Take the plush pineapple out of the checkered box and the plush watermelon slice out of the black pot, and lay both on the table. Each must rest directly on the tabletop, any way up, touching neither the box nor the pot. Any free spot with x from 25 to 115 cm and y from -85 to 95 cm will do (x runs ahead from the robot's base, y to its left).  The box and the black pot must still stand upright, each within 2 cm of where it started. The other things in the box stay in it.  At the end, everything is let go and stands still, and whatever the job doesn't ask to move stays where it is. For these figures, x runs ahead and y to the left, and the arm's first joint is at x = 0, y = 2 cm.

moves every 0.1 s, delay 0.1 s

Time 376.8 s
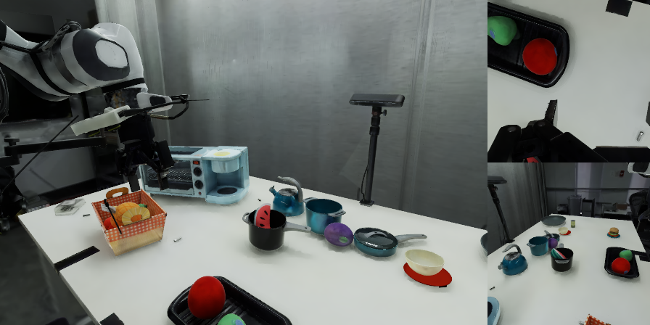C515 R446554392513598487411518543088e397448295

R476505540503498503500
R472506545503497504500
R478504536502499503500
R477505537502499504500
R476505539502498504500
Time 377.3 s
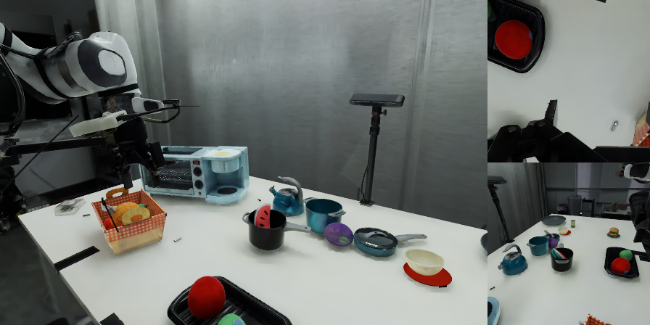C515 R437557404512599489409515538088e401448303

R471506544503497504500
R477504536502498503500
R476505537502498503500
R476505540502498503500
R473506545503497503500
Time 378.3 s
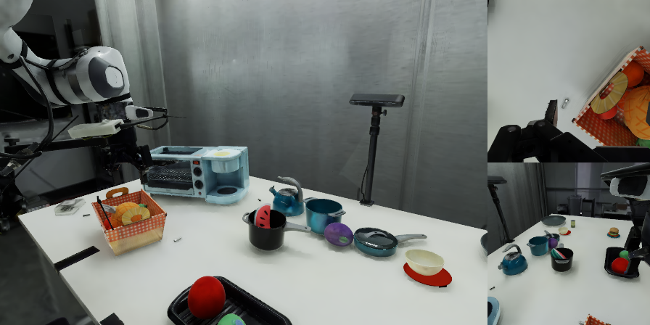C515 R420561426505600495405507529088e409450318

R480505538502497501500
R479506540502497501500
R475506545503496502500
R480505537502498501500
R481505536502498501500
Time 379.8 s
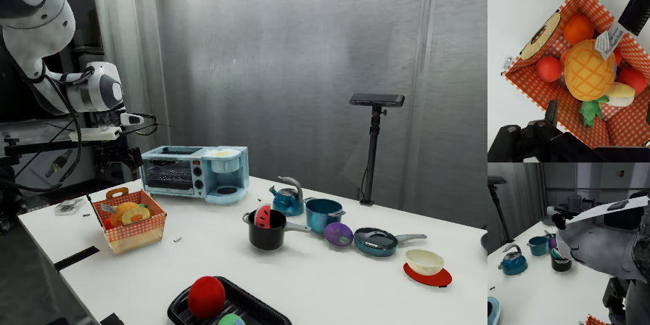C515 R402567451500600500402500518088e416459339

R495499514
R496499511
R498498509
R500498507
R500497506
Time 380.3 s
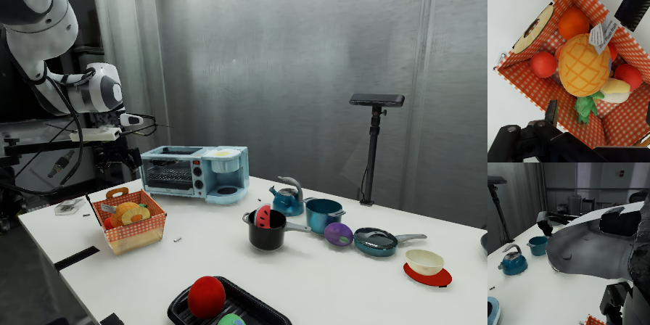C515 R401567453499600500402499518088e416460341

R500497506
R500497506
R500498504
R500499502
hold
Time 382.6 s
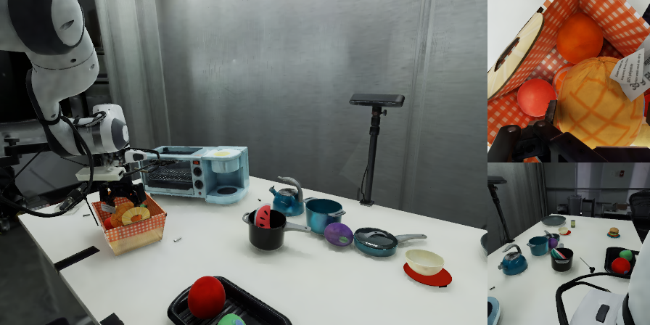C515 R401597449500600498402501521088e420468350

R501510500
R501504500
hold
R502500499
R502500497
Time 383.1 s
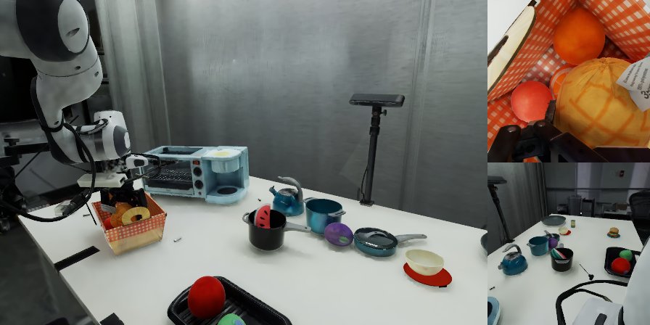C515 R401600450500600499402500521088e420470352

R502499496501500500460
R501497496500500499460
R501496497500500499460
R501498497500500499460
R501500498499500500460
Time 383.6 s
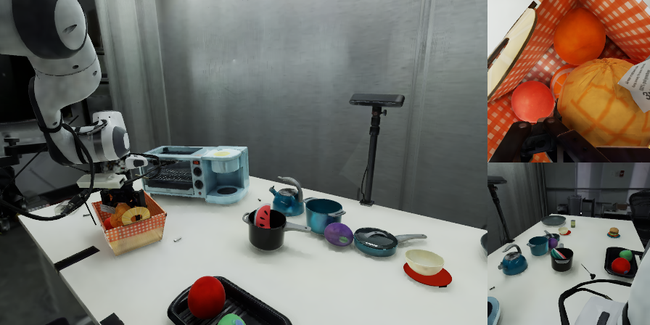C515 R401600449500600501402500521076e419469351

R501500499499500500460
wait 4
R500485500
R500471500
R499450500
R497435501
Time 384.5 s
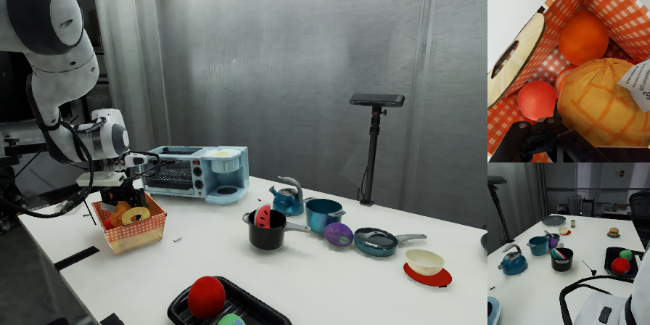C515 R402595449502600500402502522076e418466348

R498424500
R501420499
R507440499499498503490
R510463499499498503490
R510484500499498504490
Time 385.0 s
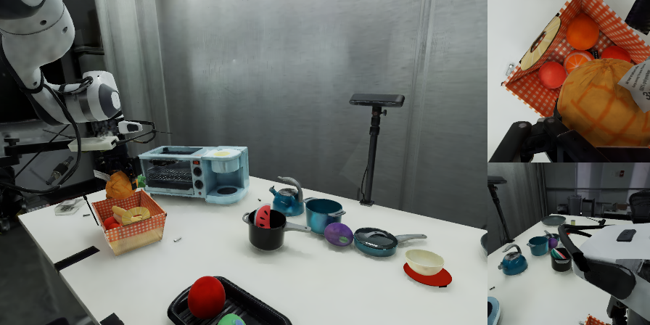C515 R404571449504600501403503523076e415459339

R508496501499497504490
R506499502499497504490
R505498502499497504490
R505496502499497504490
R505495502499498504490
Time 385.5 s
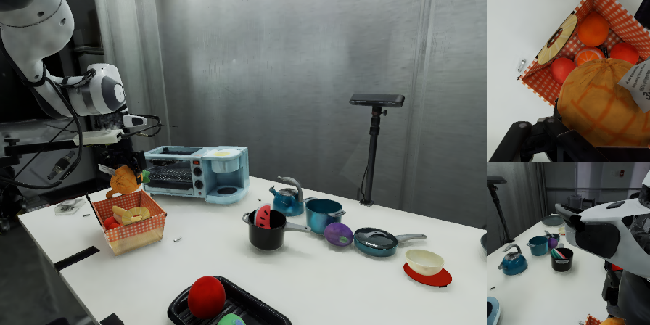C515 R408568449504600501403504523076e415458337

R503495502499498504490
R500495502499498504490
R498496502499497504490
R497496502499497504490
R497496502499497504490
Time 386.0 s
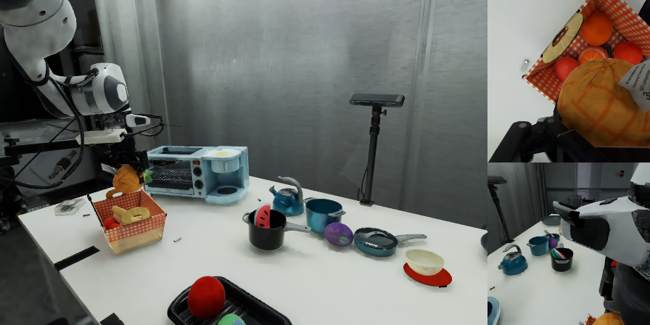C515 R410568449504600501403503523076e416458337

R497496502499498504490
R498497502499498503490
R498499502
R498500502
R498502502
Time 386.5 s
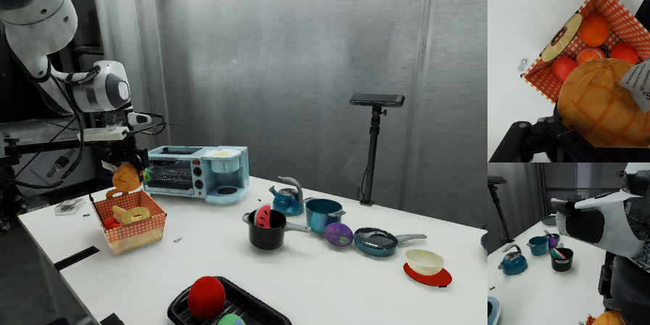C515 R409567449501600500402501521076e416458337

R499503502
R499503502
R500503502
R500502501
hold
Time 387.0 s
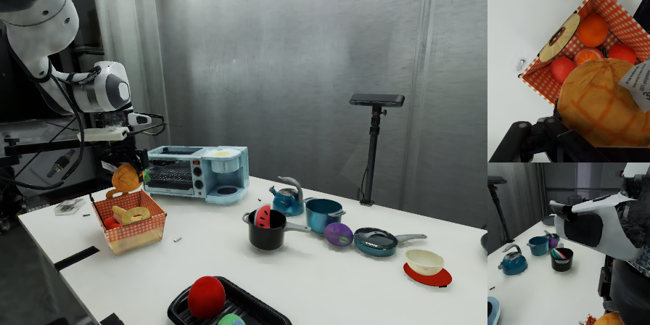C515 R409567449500600500402500521076e417458337

hold
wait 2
R515499501
R530500502
R536500503
R543501504
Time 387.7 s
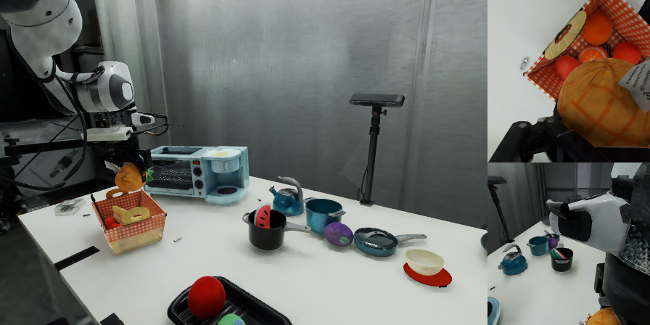C515 R413567450500600500402500521076e418458337

R545502504
R547502504
R549502504
R549502505
R549502505
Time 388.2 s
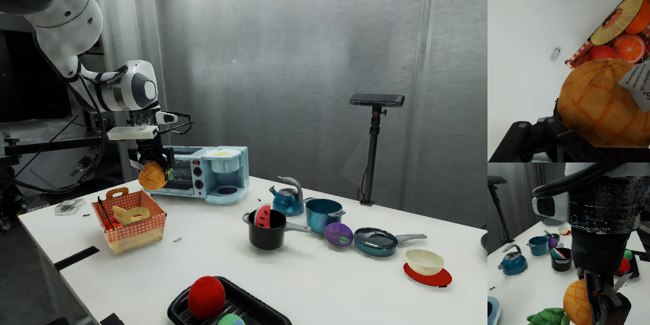C515 R430567451500600501402500522076e422460338

R549502505
R549503506
R549503506
R549506506500500499490
R549509506
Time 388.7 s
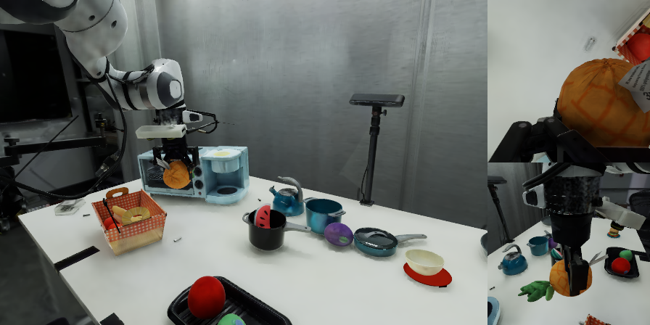C515 R448568452499600501402499522076e428462340

R549511506
R543521506
R538530506
R533537506
R524544507
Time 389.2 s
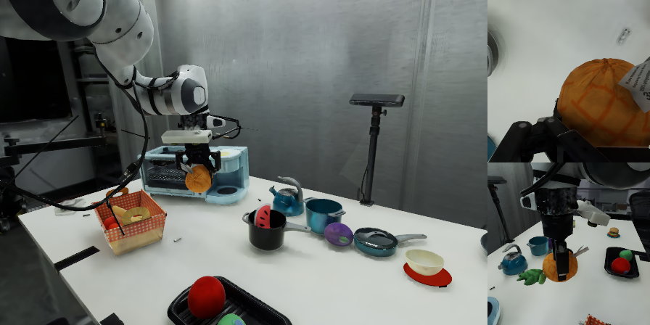C515 R464574453498600500403498523076e434467343

R517548508501499497490
R511550507501499497490
R508550506501499497490
R507546506501499496490
R506540506502499496490
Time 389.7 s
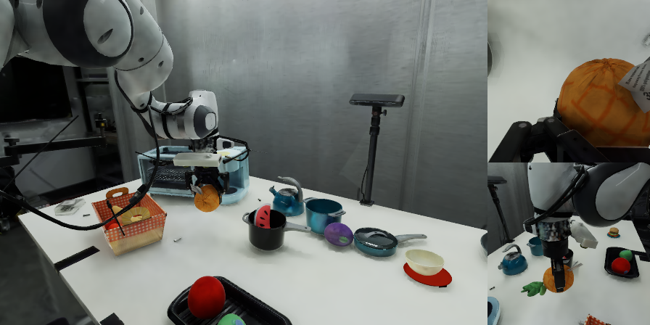C515 R468593453497600499403497522076e440475349

R505528506502500496490
R504523505501500496490
R504519504501500495490
R504517505501500495490
R504515505501500495490
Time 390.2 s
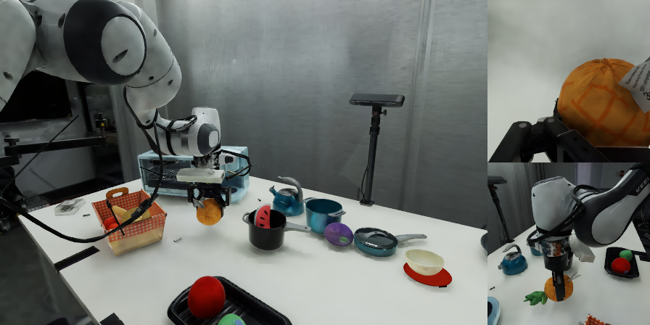C515 R468602453497600500402497521076e442479352

R504514505501501495490
R505513505501501495490
R505512505501501495490
R505512505501501496490
R504511506501501496490
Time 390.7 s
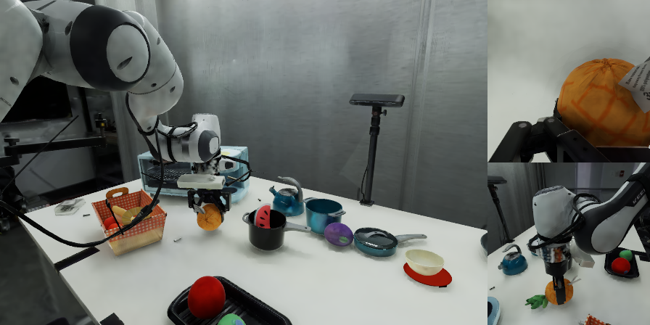C515 R468606453497600499402497521076e443481353

R504509506502501495514
R504506506502501495512
R504504505501501495512
R504503504501501495507
R504502504501501495500
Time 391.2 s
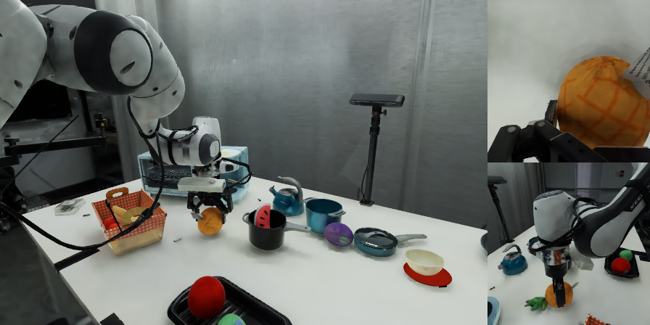C515 R468608453497600500402497521088e443482354

R504502504501501495500
R503502503501501496500
R501502501
hold
R501501498
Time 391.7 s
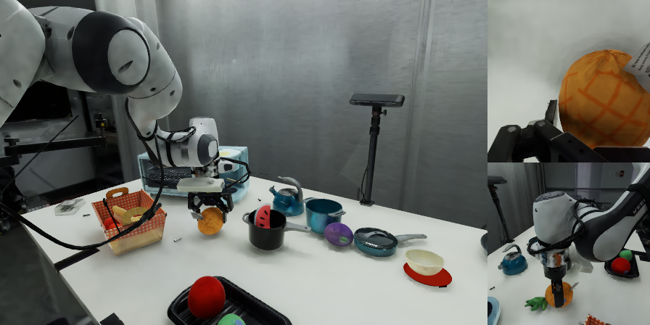C515 R469608455501600501402501521087e442483355

R501501498
R500500498
R499500498
R499500498
R499500498
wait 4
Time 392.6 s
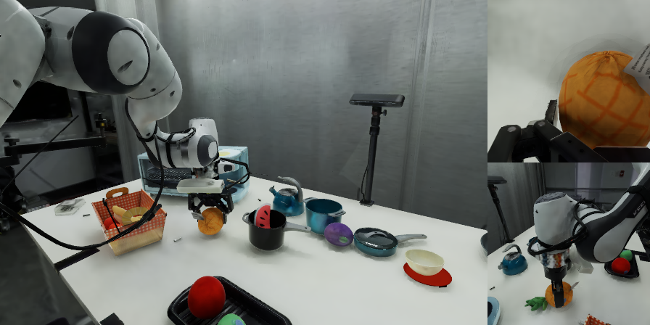C515 R470609454501600501402501522087e442483355

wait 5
R499498500
R499498500
R499499500
R499499499
hold
hold
hold
R499480500
R500461500
R500440499
